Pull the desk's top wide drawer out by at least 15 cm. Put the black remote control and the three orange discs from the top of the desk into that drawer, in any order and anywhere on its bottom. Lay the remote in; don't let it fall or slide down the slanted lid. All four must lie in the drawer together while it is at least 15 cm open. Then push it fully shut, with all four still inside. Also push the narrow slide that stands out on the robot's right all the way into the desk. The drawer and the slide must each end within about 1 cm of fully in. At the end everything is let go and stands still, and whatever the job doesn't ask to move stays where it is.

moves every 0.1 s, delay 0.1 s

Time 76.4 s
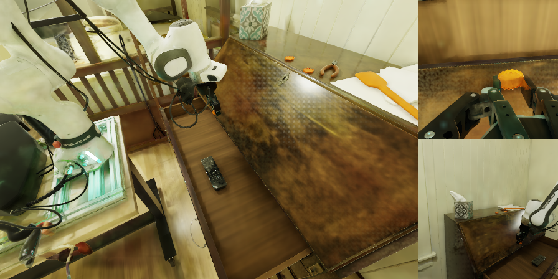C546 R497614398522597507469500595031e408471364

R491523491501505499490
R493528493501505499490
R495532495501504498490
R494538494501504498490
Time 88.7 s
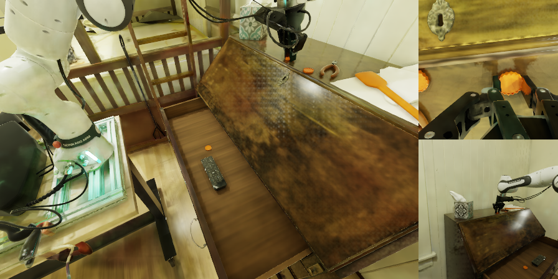C546 R571570417522597505473501596031e441504375

R498491501
R495479500
R492467499
R490460499
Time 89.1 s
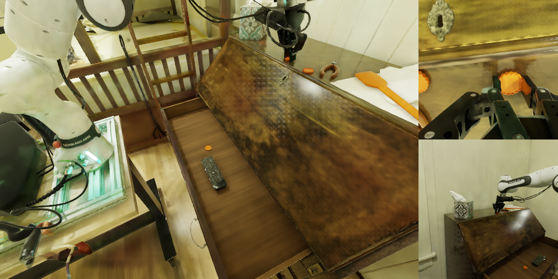C546 R570570417522598505474501596031e441504375

R490454499
R492462499
R495472499
R497481500
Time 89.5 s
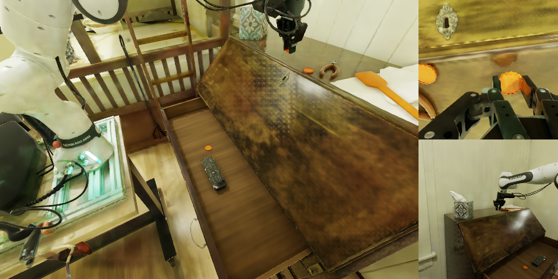C546 R568562416521598505474501597031e439501375

R498487500
R498488500
R499487500
R499487500
R500489500
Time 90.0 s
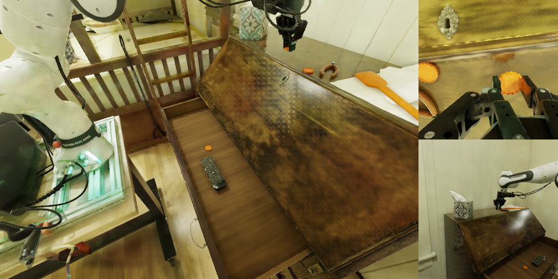C546 R567560416521598505474501597031e439500375

R501492500
R502497500
R502501500
R502503500
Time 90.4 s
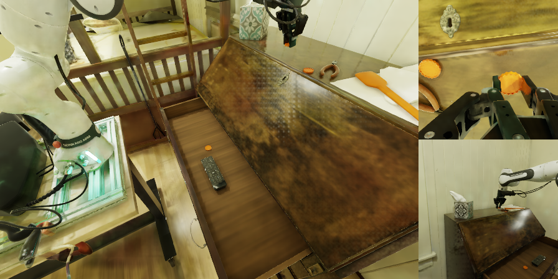C546 R567557416521598505474501597031e438499375

R502503500
R502503500
R502503500
R502503500
R502502500
R502501500
R502500501
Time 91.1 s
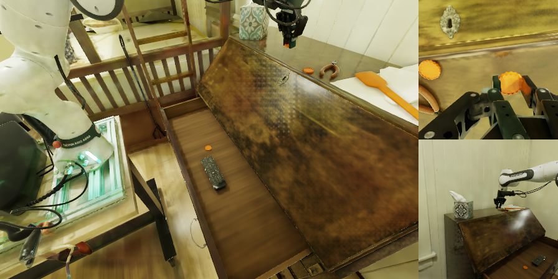C546 R567558416521598505474501597031e438499374

R502499501
R502499501
hold
hold
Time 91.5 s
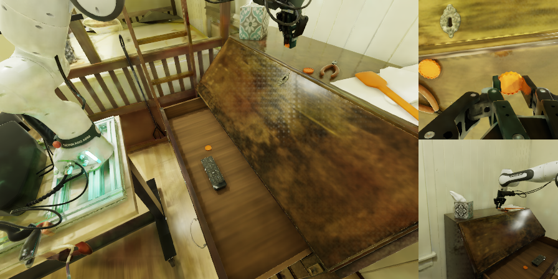C546 R567558416521598505474501596031e438500374

hold
R492500491
R483501481
R474504470500502500490
R466507461
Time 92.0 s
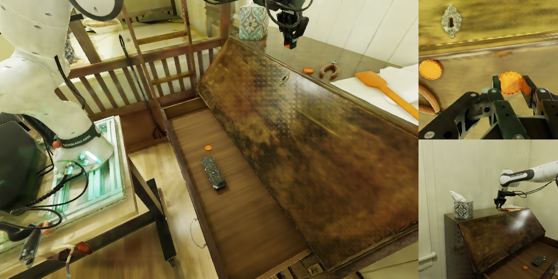C546 R567559414521598506474499596031e437497372

R459508457498503500490
R462506466498503500490
R461510467498504500490
R461514466498505499490
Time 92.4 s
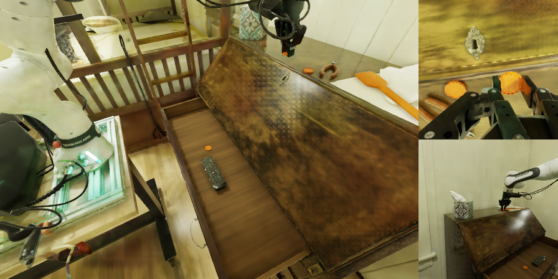C546 R561561404521598506476499597031e431489367

R460519462498505499490
R465516467498505499490
R466518464498506499490
R467519463498506499490
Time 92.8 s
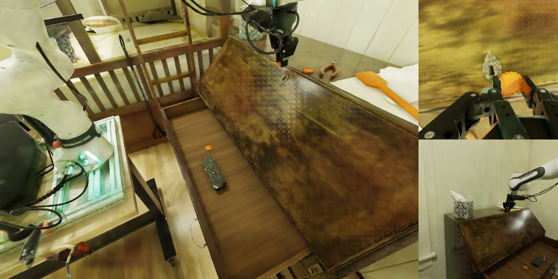C546 R555567396520598505480499598031e426483364

R466522459498507499490
R470518465498506499490
R470518465498507499490
R470519464499507499490
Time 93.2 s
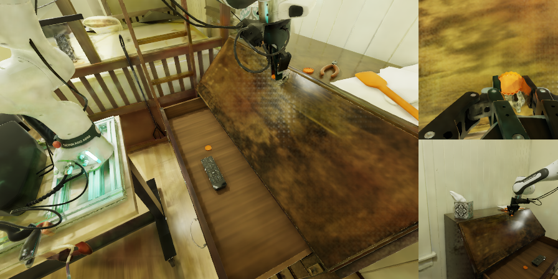C546 R550573387520598504485499599031e422480362

R468521461499508499490
R472517467499507498490
R471517466499507498490
R470518465499508498490
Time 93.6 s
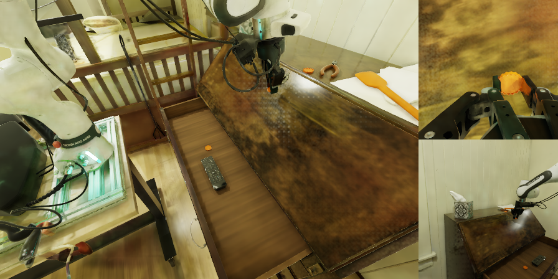C546 R546580379520598503490499600031e420478360

R468521462498508499490
R472516468498507499490
R472516467499507499490
R472517467499508498490
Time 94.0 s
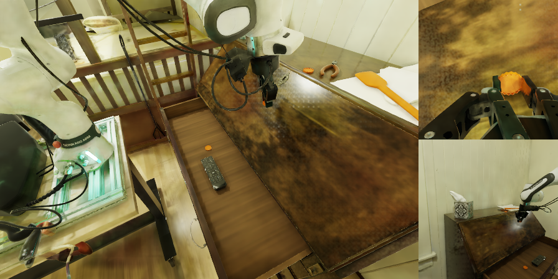C546 R541587370519598501495500600031e418477358

R470519463499509498490
R472515469499508498490
R472516468499508498490
R471517468499508498490
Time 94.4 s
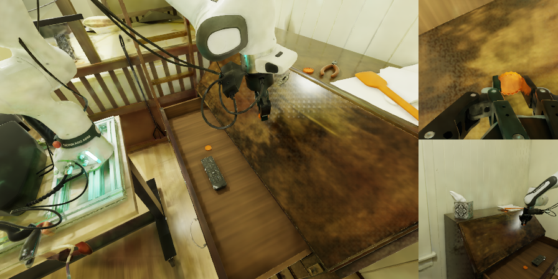C546 R536594361520598500501500600031e417477357

R469519464499509499490
R473514470499508499490
R473515469499508499490
R473516469499508498490
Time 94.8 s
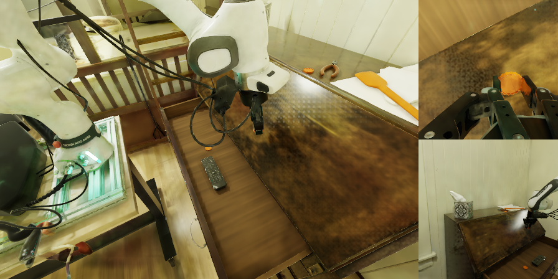C546 R531601351519598498508500600031e417477354

R471520465499509498490
R475516471499508498490
R475518470500508499490
R476520470500508499490
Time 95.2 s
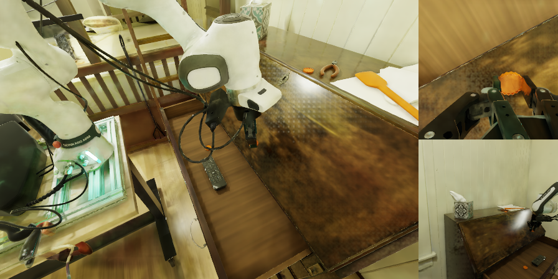C546 R526606343519598497513501599031e417477353

R475524466500508498490
R479521472499507498490
R478524471499506498490
R478525471499506499490
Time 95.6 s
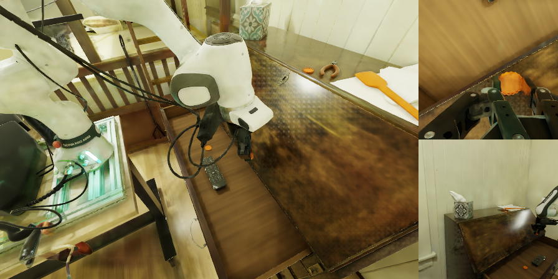C546 R521612334519598496520500598031e418478350

R477528468499507499490
R480523474500506499490
R481527476500505499490
R482531478499505498490
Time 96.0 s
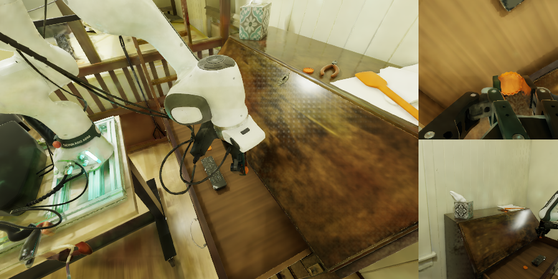C546 R516621326518598495526500597031e420481347

R482537477499505498490
R484531481499504499490
R486535484499503499490
R489537486
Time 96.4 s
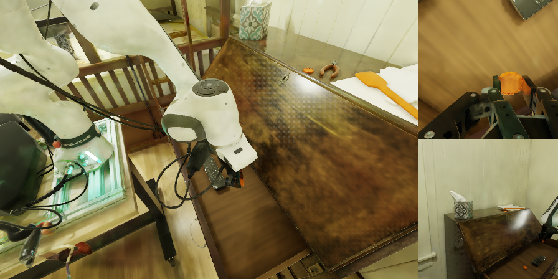C546 R513630321518598494529500596031e424485344

R491542487499502498490
R493534489
R496535490
R498533492
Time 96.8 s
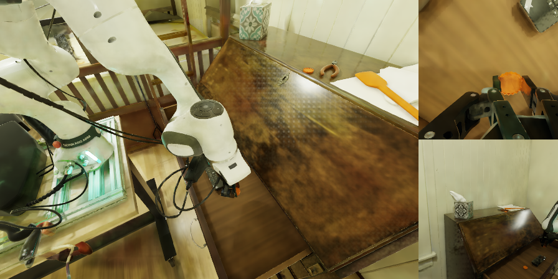C546 R510641319518598494531500595031e429491341

R499531493
R499529494
R499525494
R500516494
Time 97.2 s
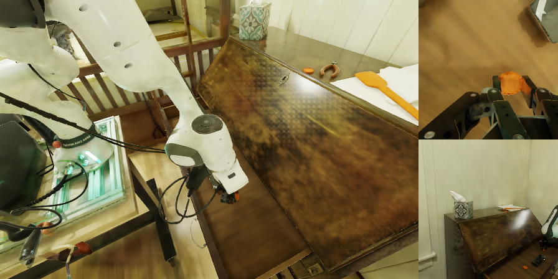C546 R509650318518598495531500595031e434497339

R500512494
R500509494
R499508494
R498508494
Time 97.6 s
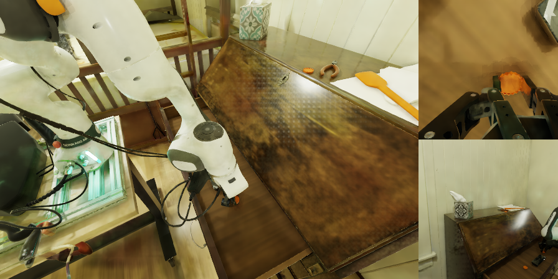C546 R510655318518598495531499595031e436501338

R498509495
R498509495
R498508495
R498505495498500499525
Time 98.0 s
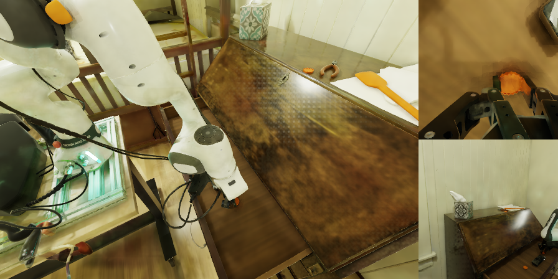C546 R510658318518598495531499595031e437503337

R498502495498500499525
R498499495498500499525
R498498495498500499518
R497498495498500499509
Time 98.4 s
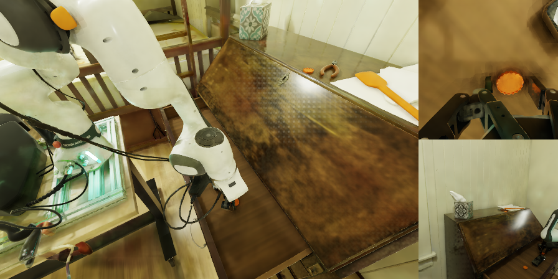C546 R510659318518598495531499595056e438504337

R497498496
R497499499
R496499501
R496499502
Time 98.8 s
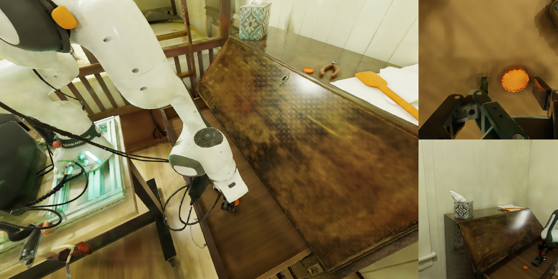C546 R510659316519598493531501595056e438504338

R497499502
R498498500
R499498500
R499498500
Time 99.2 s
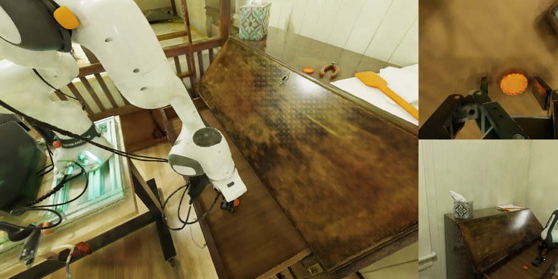C546 R509659317519598493531501595056e438504338

R500498500
R500498500
R500498500
R500498500
R500498500
R500498500
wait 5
R499487500
R500475501
R501453501
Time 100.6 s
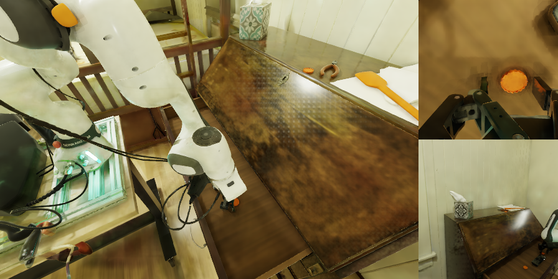C546 R510657316520598493531501595056e436501339

R500437503
R502425508
R504419514501498502500
R510422524501496502500
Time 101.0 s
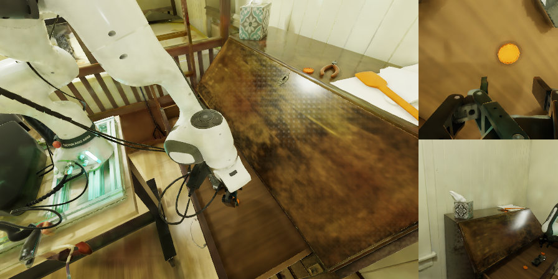C546 R512642316521598492531501595056e431493341

R515427531501495501500
R522436539501493501500
R528443544501493501500
R534449546501492501500
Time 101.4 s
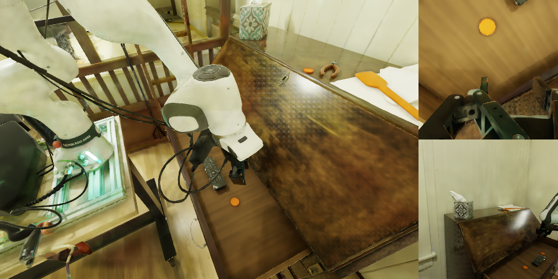C546 R519617326522597494524501597056e420480348

R539451545501492501500
R543452544501492501500
R545453543500492501500
R546453543500493501500
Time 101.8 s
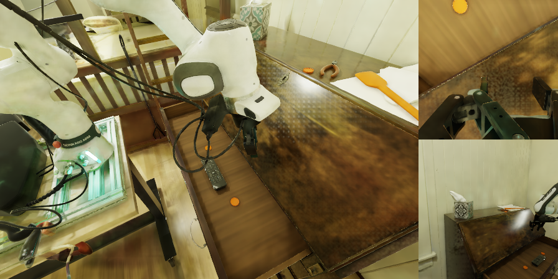C546 R529602340523597496515501599056e416476353

R547453543500493501500
R547453543500493501500
R547453542500492501500
R548454541500492501500
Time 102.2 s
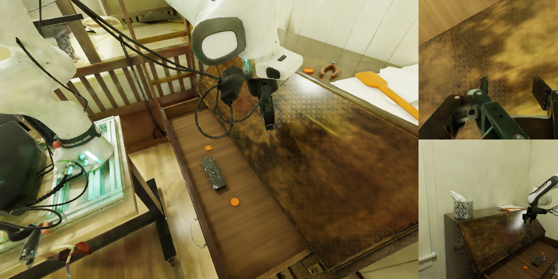C546 R539589352523597498507500600056e416476357

R550455540499492501500
R552458540499492501500
R555461540499491501500
R553471535498492501500
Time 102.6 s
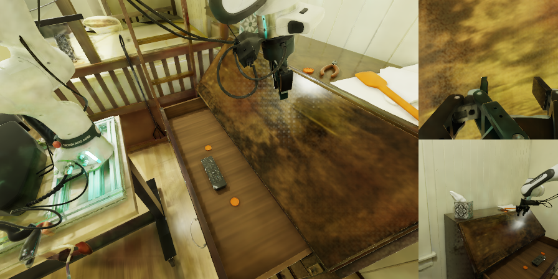C546 R549572367524597501499499600056e418477360

R552479530498493501500
R550486526498494501500
R541495516498496501500
R540502515498497500500
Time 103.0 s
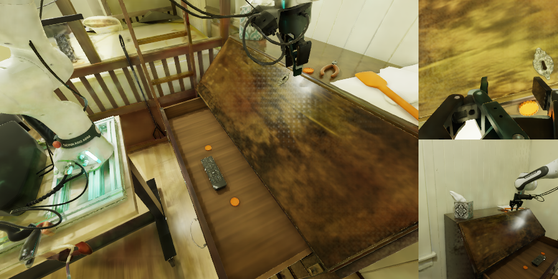C546 R561562379524597503491499600056e426483363

R538506514498498500500
R537508515498498501500
R535508514498498501500
R532508510
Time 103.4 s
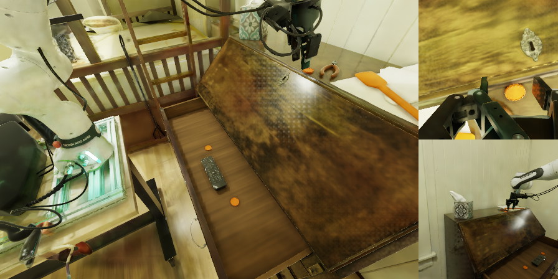C546 R567561385524597504488499599056e431489365

R526508503
R522510500
R520511498
R518512498
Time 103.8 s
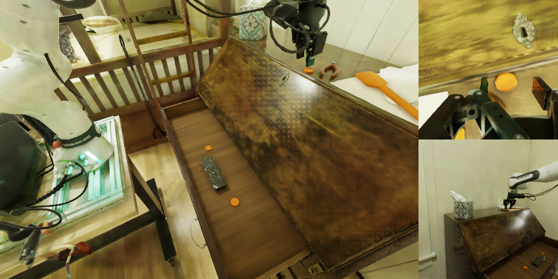C546 R572562388524597505486498599056e436495366

R517512499497501500500
R517513499497501500500
R516513499497501500500
R515512498497502500500
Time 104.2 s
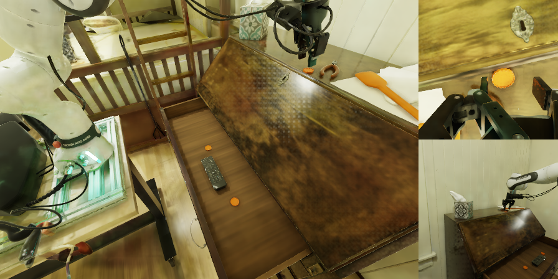C546 R574563390524597505485498599056e439499367

R513510496497502500500
R511509494497502501500
R509508492497502501500
R508508491497502501500
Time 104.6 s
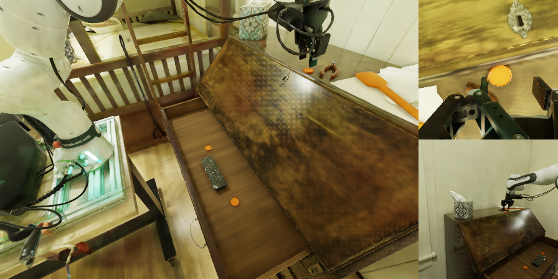C546 R575564392524597505485498599056e440501368

R508508491497502500500
R507508492497502500500
R507507493498502500500
R507502496
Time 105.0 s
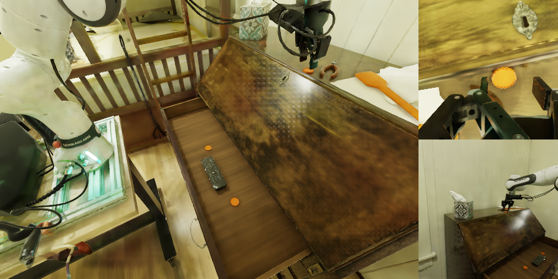C546 R576566390523597504485500599056e441502368

R505498498
R503495500
R501495501
R499497501
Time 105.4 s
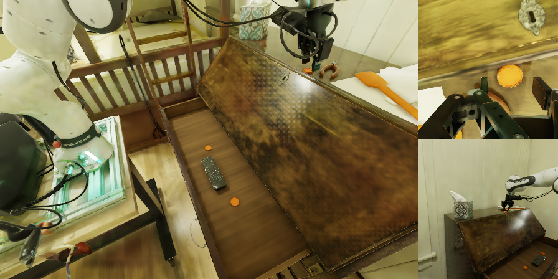C546 R578567389523597503487501599056e442505368

hold
R498501499
R498501499
R498501499
R498501499
R498501499
R498501499
R498501499
hold
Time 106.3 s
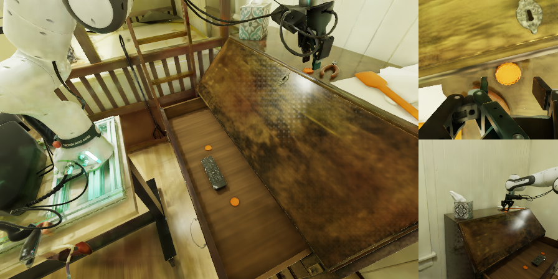C546 R578566390523597503487501599056e442505368

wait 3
R500498500
R499501500
R499504499
R499507499
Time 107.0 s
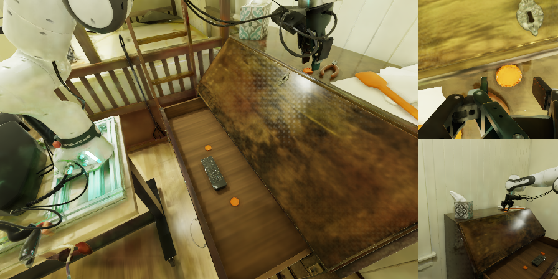C546 R577567389523597502487501599056e442505368

R500508499
R501509500
R502509500
R502506500
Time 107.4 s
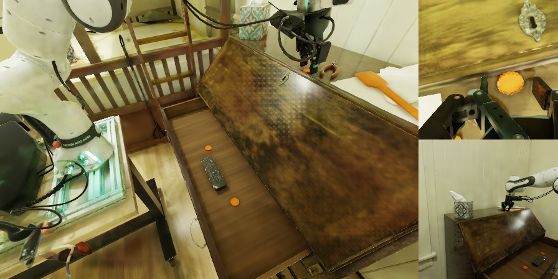C546 R576570389522598502487501599056e442505368

R502502500
R503500500
R503499500
R503500501500500498460
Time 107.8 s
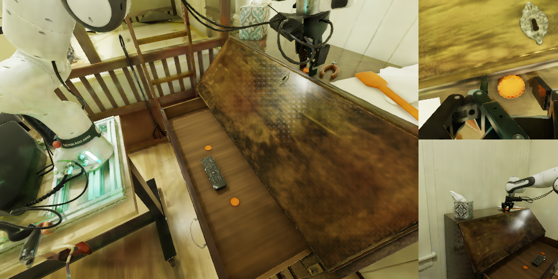C546 R576571389522598502487501599056e442505368

R503500501500500498460
R502501501500500498460
R501502501500500499460
R500503500500500500466
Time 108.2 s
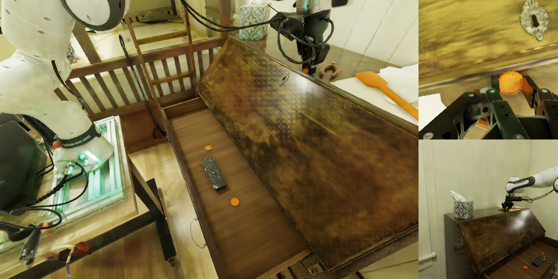C546 R577570389524597502487501599032e442504368

R500503500500500500470
R500503500500500501470
R500503500500500501470
R500503500
R500503500
R499497500
R499490500
R496478499
R492466499
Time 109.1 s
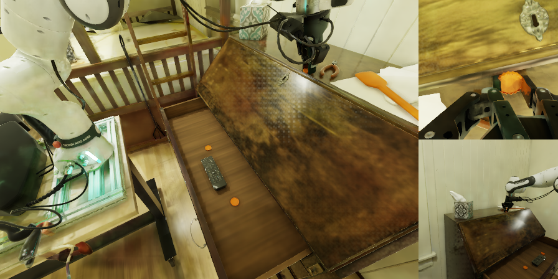C546 R577570389524597502487501599031e441503368

R490459499
R489456499
R491465500
R493476500
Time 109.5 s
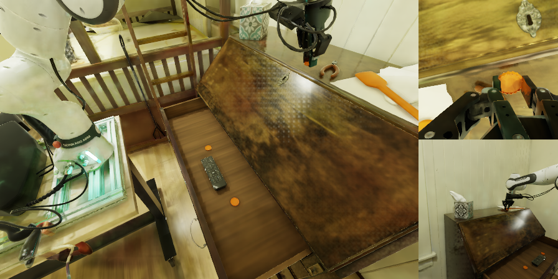C546 R575561389524597501487502599031e440501368

R495486501
R496491501
R497491501
R497491501
R498491501
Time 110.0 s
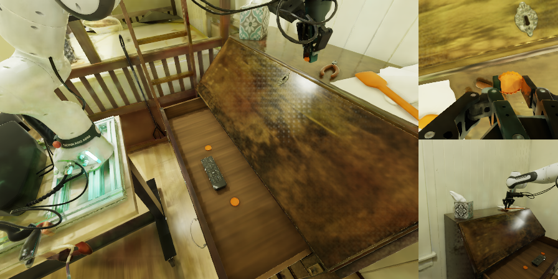C546 R575560388524597501487502599031e439500368

R499491501
R499493502
R500497502
hold
